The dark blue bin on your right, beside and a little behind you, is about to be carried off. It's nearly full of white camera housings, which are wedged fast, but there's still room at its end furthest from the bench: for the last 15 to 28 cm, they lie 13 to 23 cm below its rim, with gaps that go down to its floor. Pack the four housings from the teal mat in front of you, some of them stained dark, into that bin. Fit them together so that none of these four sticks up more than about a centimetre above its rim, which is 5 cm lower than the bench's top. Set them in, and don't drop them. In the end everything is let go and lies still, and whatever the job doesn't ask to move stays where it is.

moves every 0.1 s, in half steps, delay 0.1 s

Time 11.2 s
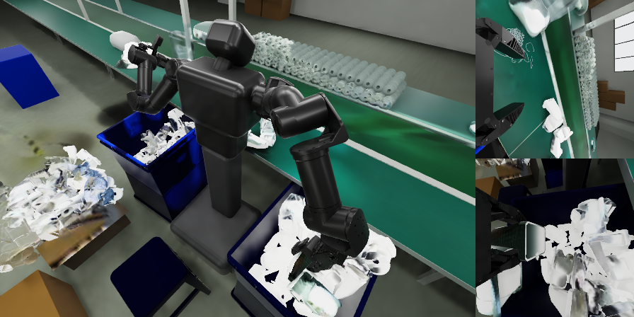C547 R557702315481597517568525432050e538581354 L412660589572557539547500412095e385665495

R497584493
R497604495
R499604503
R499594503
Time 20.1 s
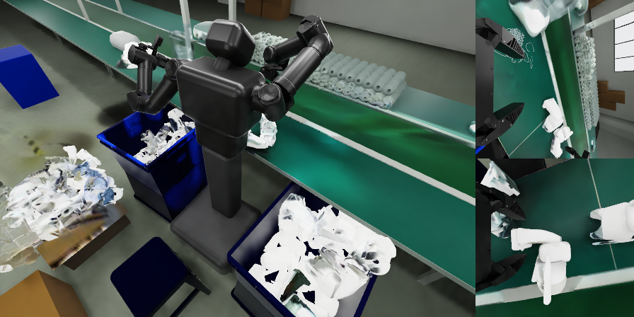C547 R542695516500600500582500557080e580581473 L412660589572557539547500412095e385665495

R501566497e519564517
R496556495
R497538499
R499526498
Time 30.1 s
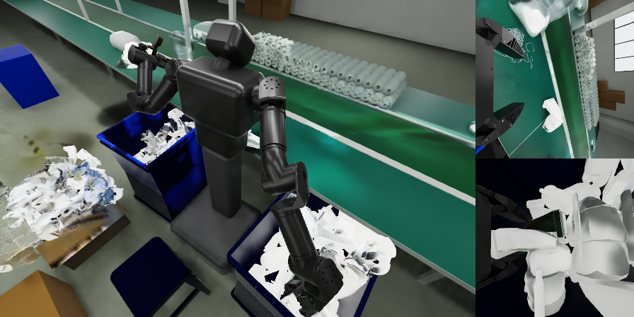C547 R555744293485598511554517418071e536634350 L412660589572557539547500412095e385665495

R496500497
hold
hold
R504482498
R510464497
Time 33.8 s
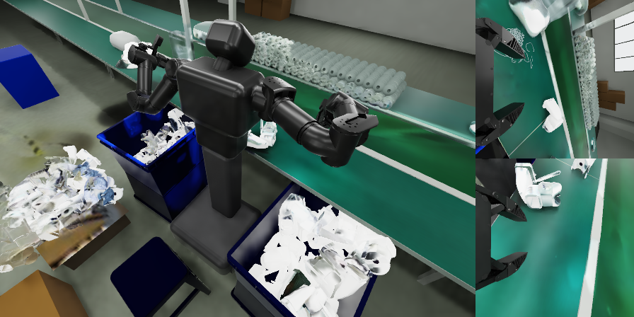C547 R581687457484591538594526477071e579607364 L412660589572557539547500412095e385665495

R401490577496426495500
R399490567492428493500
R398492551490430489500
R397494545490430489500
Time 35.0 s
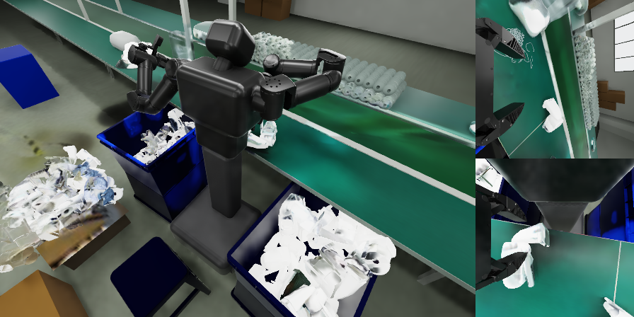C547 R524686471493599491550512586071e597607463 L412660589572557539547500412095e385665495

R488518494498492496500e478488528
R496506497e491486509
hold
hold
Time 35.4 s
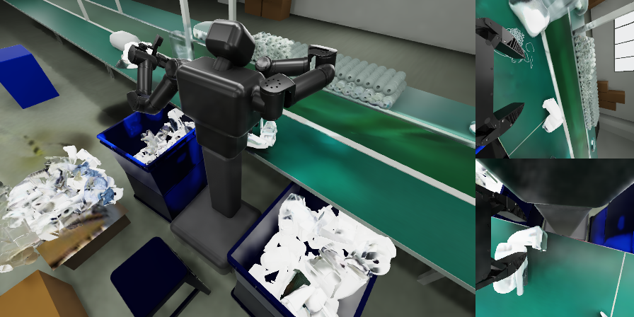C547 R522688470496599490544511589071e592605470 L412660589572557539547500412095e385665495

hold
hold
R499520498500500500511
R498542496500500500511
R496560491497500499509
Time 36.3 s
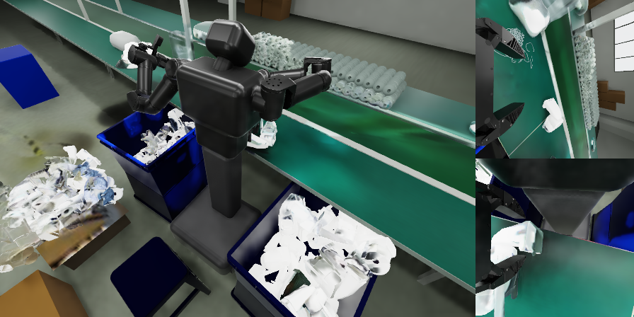C547 R521704469497599490545510589082e591615472 L412660589572557539547500412095e385665495

R497526493
R497512499
R497504499
hold
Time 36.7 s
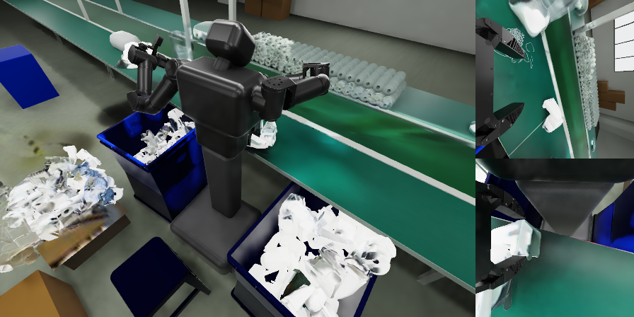C547 R521708468497599489545511589082e591619472 L412660589572557539547500412095e385665495

hold
hold
R500502500500500500460
R500502500500500500460
R500500500500500500460
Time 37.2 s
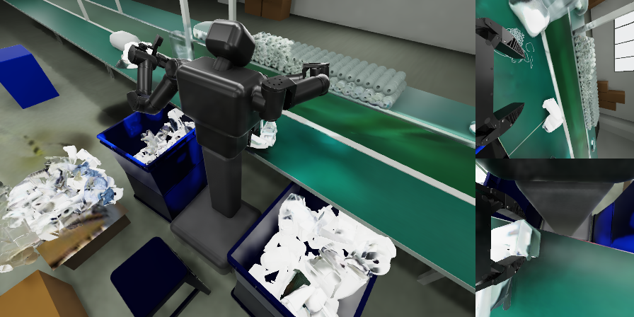C547 R521708469497599490545511589068e591619472 L412660589572557539547500412095e385665495

R499500494498500501460
R500500496498500501460
R498500496498500501460
R508478507
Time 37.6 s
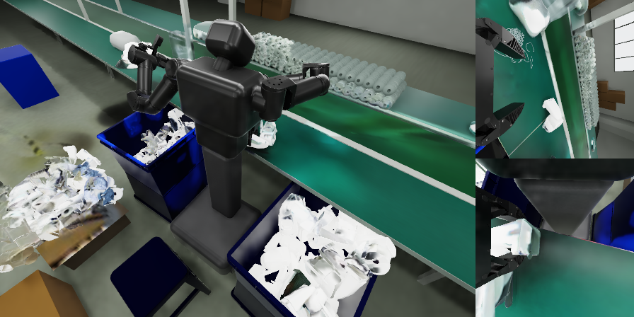C547 R521708469497599490545511589060e592618471 L412660589572557539547500412095e385665495

R517456521
R542440551507510501460
R562436568512520503460
R593446568523540507460e572454374
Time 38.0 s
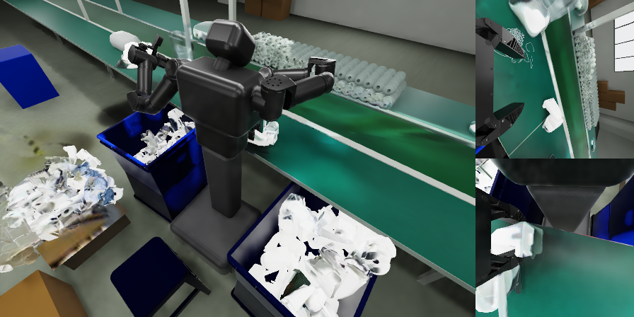C547 R526699473495599489548512587053e596613464 L412660589572557539547500412095e385665495

R615458562529556510460e578472327
R631464537530558508460
R637468521529556504490
R636474492527552500490
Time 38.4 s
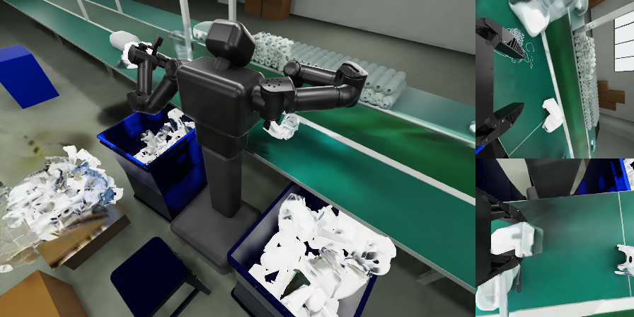C547 R553691483488598513580501560053e607610425 L412660589572557539547500412095e385665495

R638476478528548498490
R629482453524542495490
R622486439522538491490
R604492421518530487490
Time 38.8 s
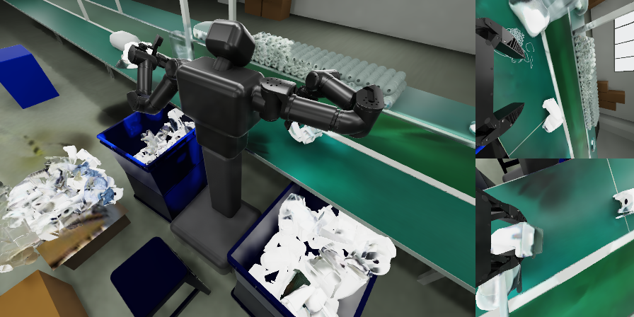C547 R577687476496595531594492535053e601611390 L412660589572557539547500412095e385665495

R593494413515526484490
R574500400508522485490e362466376
R565504391506520484490e352442401
R551512375498514481490
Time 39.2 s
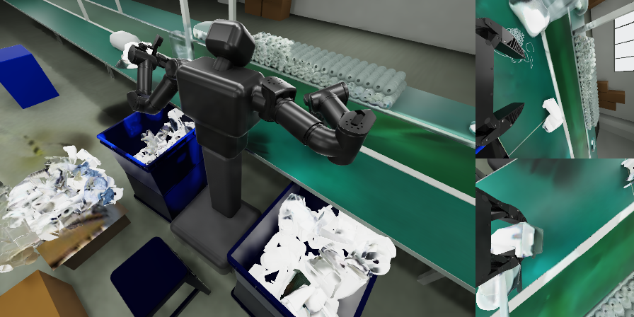C547 R596687458512591540597480516053e575607360 L412660589572557539547500412095e385665495

R539516365495514480490
R519520360492510484490
R507524354487508486490e379402507
R491526353481508489490e408400525
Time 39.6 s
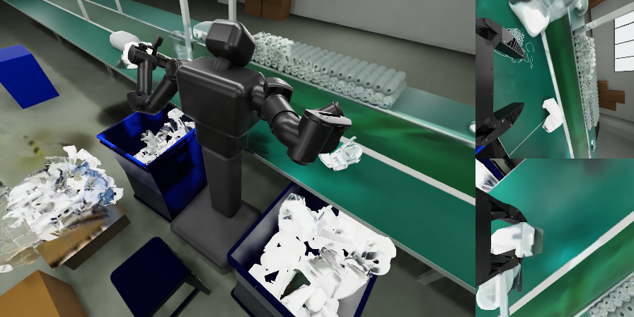C547 R603689431527589536594467511052e545592351 L412660589572557539547500412095e385665495

R482526353479506488490
R465528359480502494490
R455528362479502499490
R446526366479502502490e487434542
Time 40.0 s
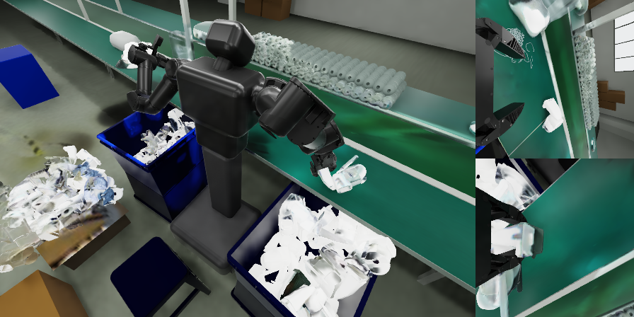C547 R598695403533592523592463514052e530576357 L412660589572557539547500412095e385665495

R436526371478500506490e507438541
R422524376481500511490
R417522383486502513490
R408522391490502516490e521472521
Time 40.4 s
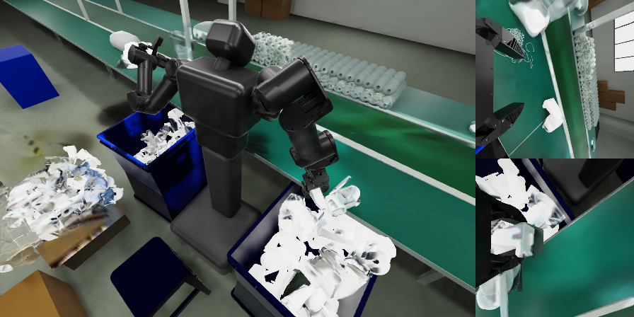C547 R584700378527596511594471519052e528566363 L412660589572557539547500412095e385665495

R401520397494502516490e535478517
R389518407498500519490
R385518413502502517490
R392520432507504514490
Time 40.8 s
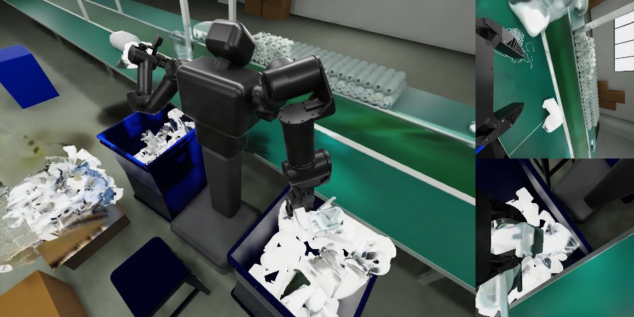C547 R562705360515598510597483519052e532563365 L412660589572557539547500412095e385665495

R399522447508504512490e510524480
R431524467505502506490e513524480
R456524479504500505490
R484516494
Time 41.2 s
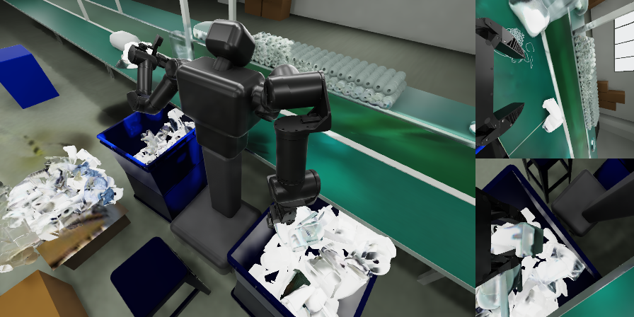C547 R544709350507599514598490517052e533567362 L412660589572557539547500412095e385665495

R499506498
R504502500
R504500500
R504500500
R505500502
R504500500
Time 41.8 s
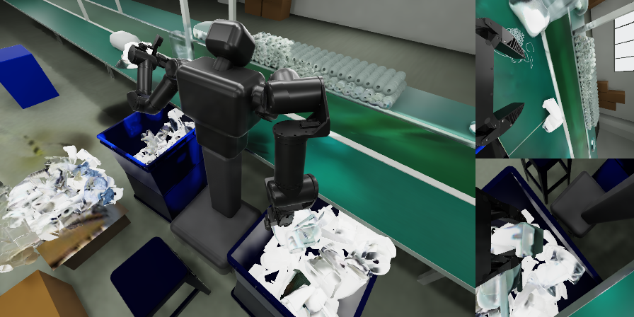C547 R542710350507599515598491517052e532569361 L412660589572557539547500412095e385665495

hold
hold
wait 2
R502522495493500499490
R502544490486498498490
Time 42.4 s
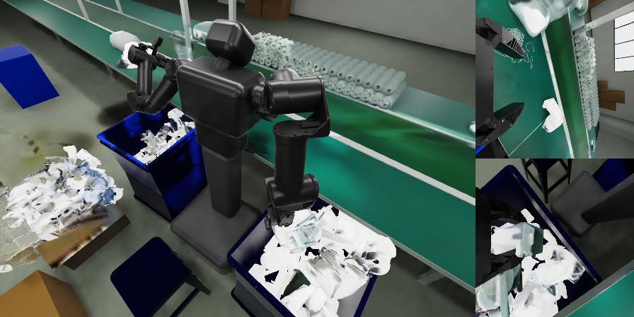C547 R543711349508599514598490517052e532570360 L412660589572557539547500412095e385665495

R498574501491498500490
R499594507
R499594507
R498584501
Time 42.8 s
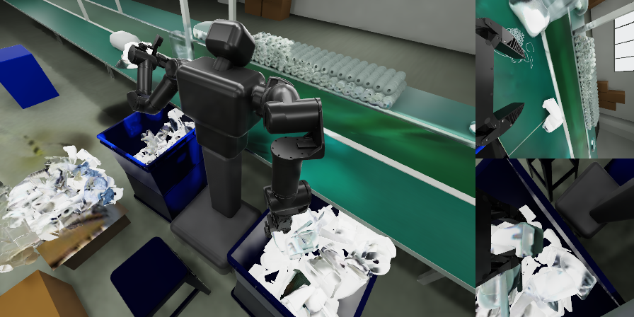C547 R543728348509599508598490519052e532583353 L412660589572557539547500412095e385665495

R503576501
R508574503
R511562504
R511552504
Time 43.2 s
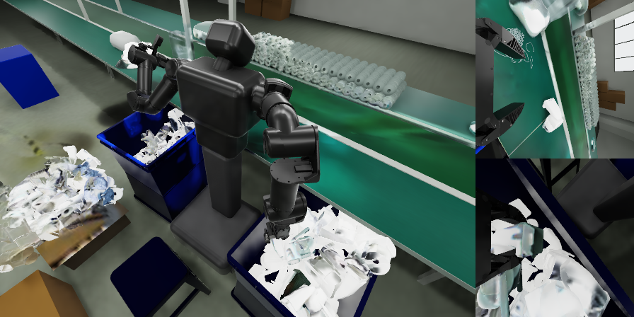C547 R545741349508599509598490519052e533595349 L412660589572557539547500412095e385665495

R510538502
R507528501e480530496
R504520500e474524497
R505516502
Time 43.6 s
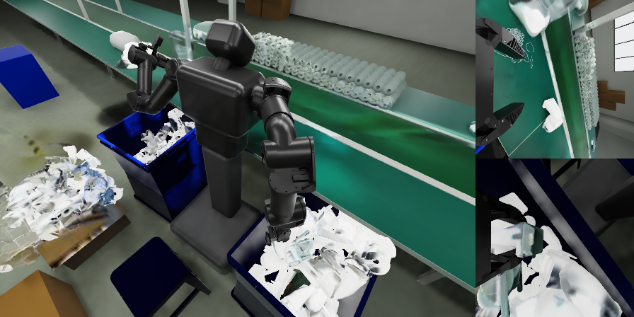C547 R546749349508599508598491519052e532603347 L412660589572557539547500412095e385665495

R505510502
R499504498
R496500497
R496500497
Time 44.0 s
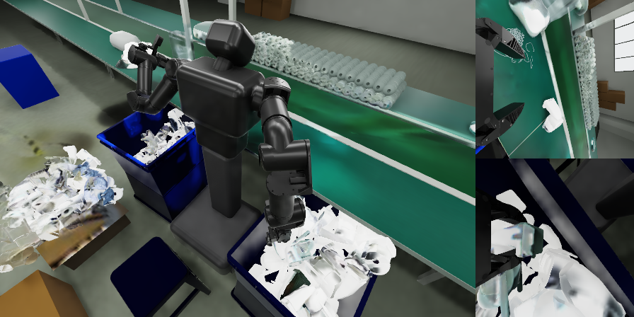C547 R547750350508599509598490519052e531605347 L412660589572557539547500412095e385665495

R496500497
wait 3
R499500498500500500524
R499500498500500500524
R500500500500500500521
R499500503500500500509
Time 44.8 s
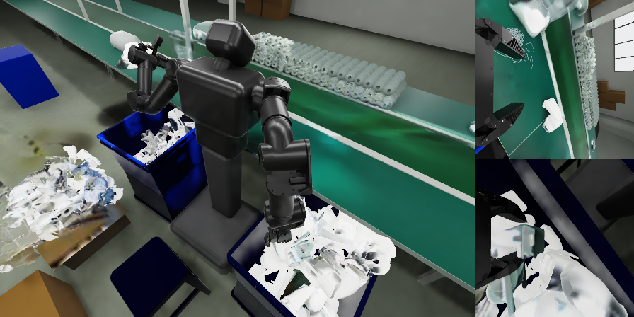C547 R547750349508599508598490519070e531605347 L412660589572557539547500412095e385665495

hold
hold
hold
hold
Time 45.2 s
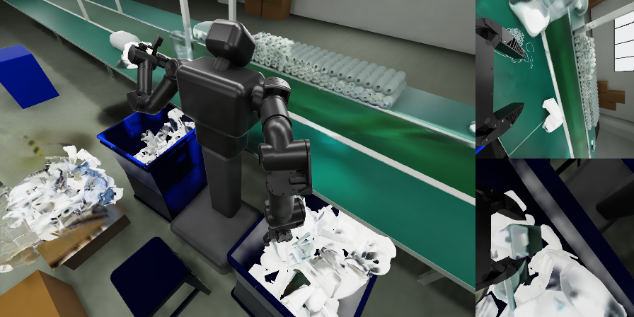C547 R547750349508599508598490519075e531604347 L412660589572557539547500412095e385665495

R500482500
R500464500
R499440498
R499424498
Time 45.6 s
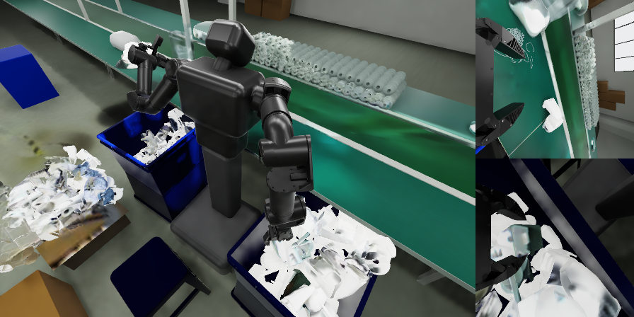C547 R547745349508599508598490519075e530599348 L412660589572557539547500412095e385665495

R499398498
R502380499
R512394503499494498500
R522414509498488496500
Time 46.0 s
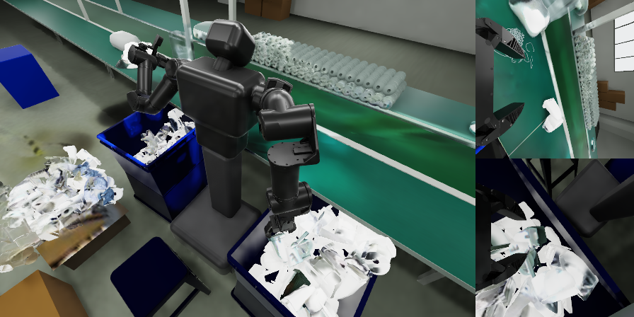C547 R547725349508599508598491519075e530581354 L412660589572557539547500412095e385665495

R552442530500476491500
R577462545498464487500
R595470572498452483500
R600470587499446480500
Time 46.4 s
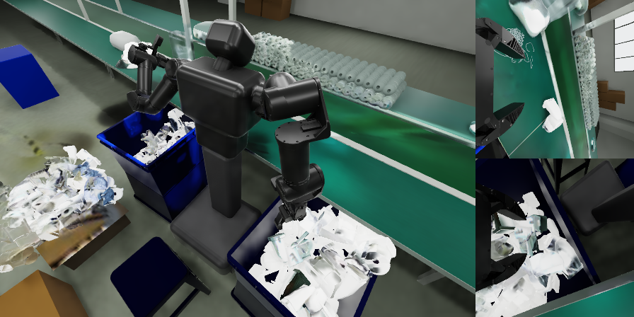C547 R561713358514599509588483543075e533570360 L412660589572557539547500412095e385665495

R596472602501444479500
R590472608502442477500
R576474616502442477500
R567474621502444477500e542492509
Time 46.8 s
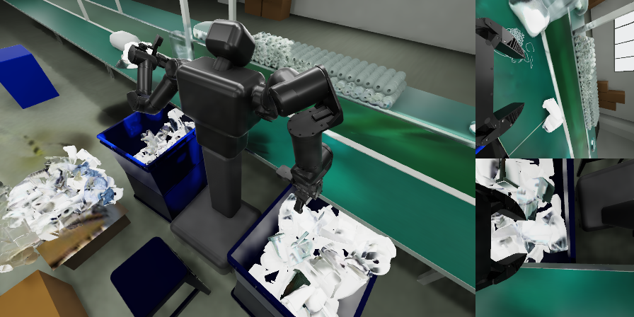C547 R579707379525595518559471575075e538568361 L412660589572557539547500412095e385665495

R556476629505444478500e547496506
R544478632507444477500
R536480634508446476500
R531482638510446475500
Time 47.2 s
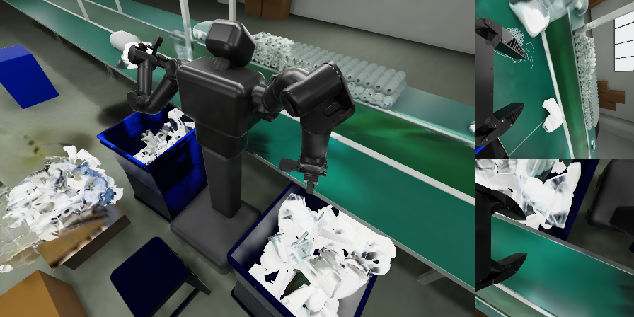C547 R589703405530590532519461590075e546570361 L412660589572557539547500412095e385665495

R523484640510446475500
R517484641513448476500e572536496
R511484641514450478500e581540503
R503486639512450479500
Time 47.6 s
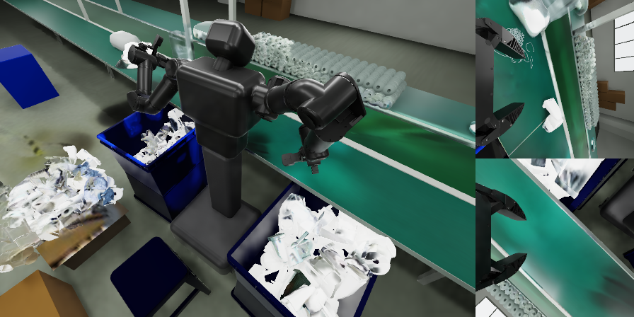C547 R593700430531582548481455587075e556576360 L412660589572557539547500412095e385665495

R496484639510452480500
R493482641511452481500
R483480639511452481500
R481480636509454482500e587554542
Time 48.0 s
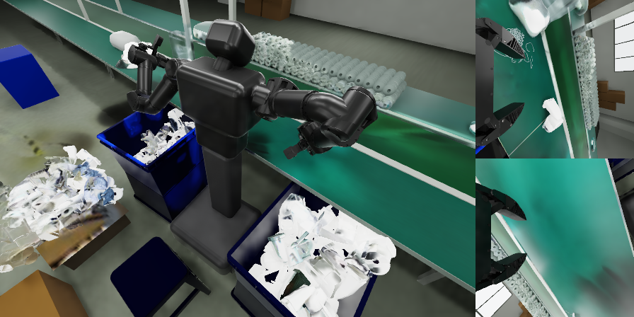C547 R591697462520574565442456568075e575589364 L412660589572557539547500412095e385665495

R470478635507456483500e587556551
R463480631505456482500
R453478627505456482500
R449474629507458481500
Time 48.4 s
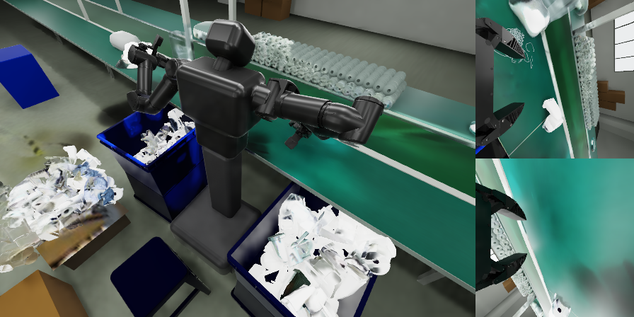C547 R584694485508570571421461548075e589601373 L412660589572557539547500412095e385665495

R440472624505460482500
R436470620505460482500
R427468615506460484500
R421470612505462482500
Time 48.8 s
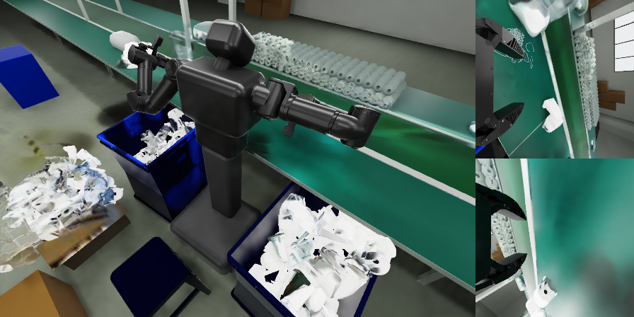C547 R570690509495569572406471521075e602619391 L412660589572557539547500412095e385665495

R413468604505462482500
R406468599505462482500e508578641
R402470592505464482500e493570646
R393470587506464484500
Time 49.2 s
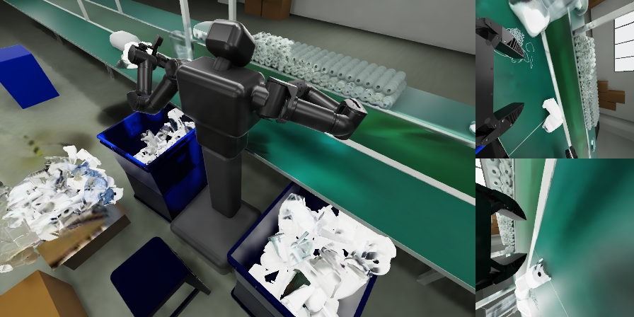C547 R548685531482569570402485489075e605634423 L412660589572557539547500412095e385665495

R391472577505464482500
R387474570505466482500
R383474561505466482500
R379474554507466481500e437498628
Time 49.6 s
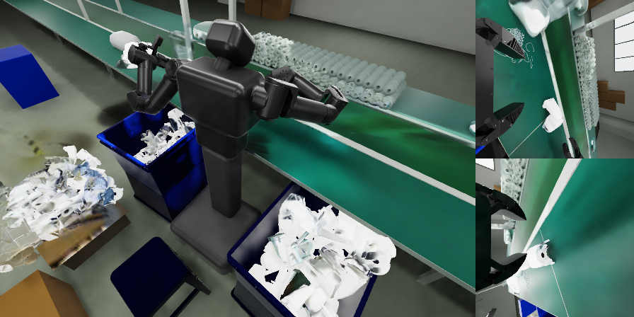C547 R527681544474570567406497467075e599639448 L412660589572557539547500412095e385665495

R392482548506472484500e434498607
R400488542504476489500
R436500533503484492500
R459508526502490495500
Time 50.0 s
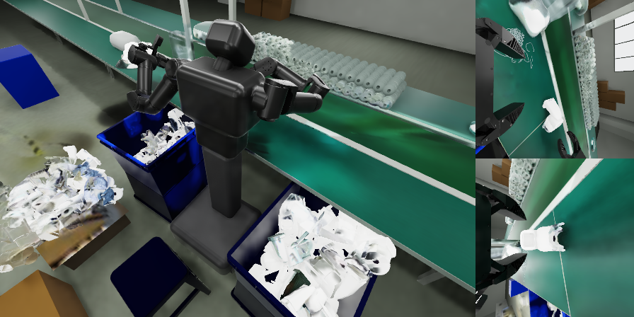C547 R505678553468570564414507449075e588638469 L412660589572557539547500412095e385665495

R485508516
R495502504
hold
hold
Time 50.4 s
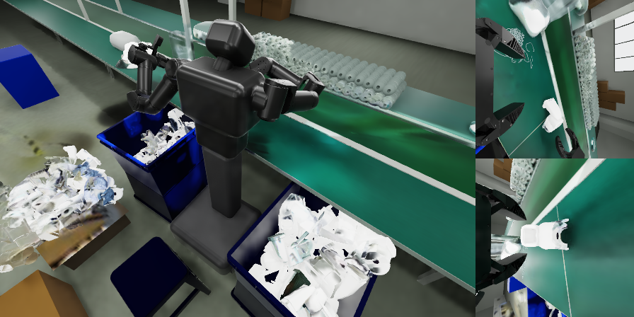C547 R501679555467570563416509447075e584637473 L412660589572557539547500412095e385665495

hold
R496514515500500500519
R490530529500500500519
R480542536500500500515
R476550538498500501506
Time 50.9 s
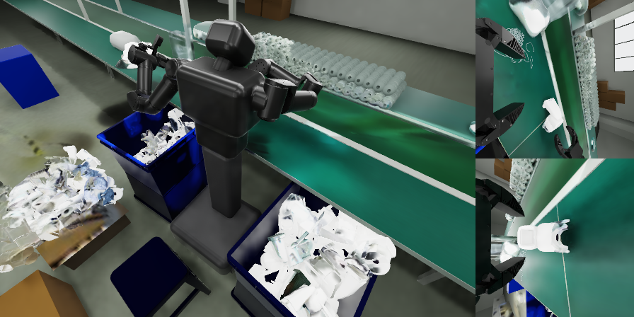C547 R500684561468570564416510447093e581638475 L412660589572557539547500412095e385665495

R477548535
R480542532
R486528522
R489520514e490494511
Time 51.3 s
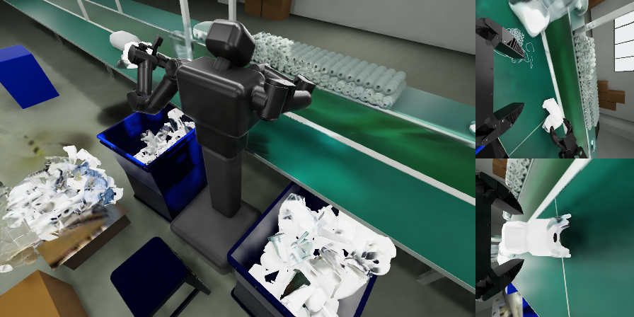C547 R497691567468571563416509447094e577640478 L412660589572557539547500412095e385665495

R495508507e496492506
hold
hold
hold
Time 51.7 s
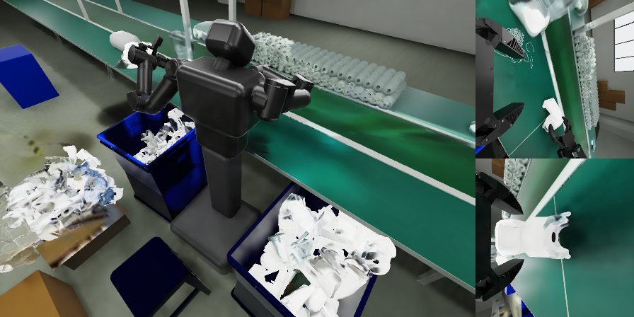C547 R496693568468571563416509447094e576640479 L412660589572557539547500412095e385665495

R498498501500500500460
R498500501500500500460
R498500501500500500460
R500500500500500500460
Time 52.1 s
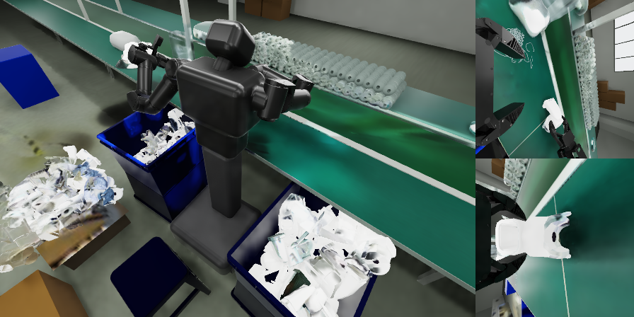C547 R496693568468571563416509447068e576640480 L412660589572557539547500412095e385665495

R499500498500500500460
R500500500500500500460
R500500500500500500460
R502474499
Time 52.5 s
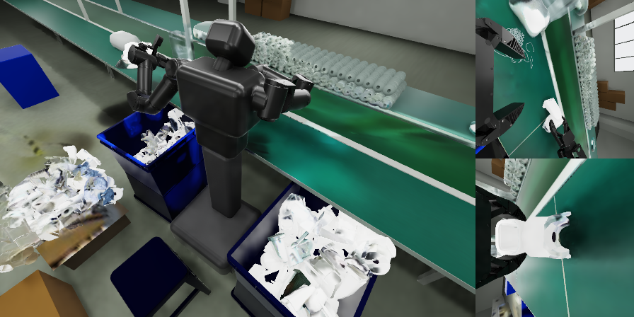C547 R496693568468571563416509447064e576639480 L412660589572557539547500412095e385665495

R504450498
R522434500502506504490
R541440493499510507490
R581460483494518512490
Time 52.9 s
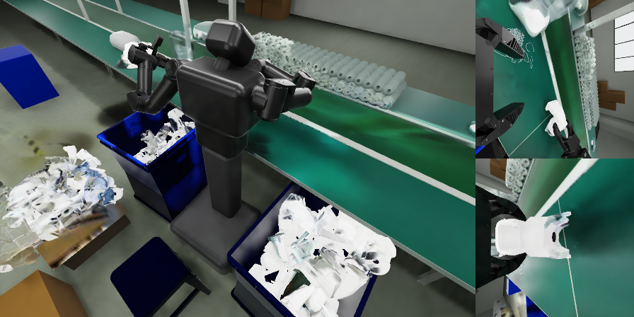C547 R500684566468571562414506449064e580637477 L412660589572557539547500412095e385665495

R608472475492524515490
R627482463491530518490
R627482454490532520490
R626482448491532522490
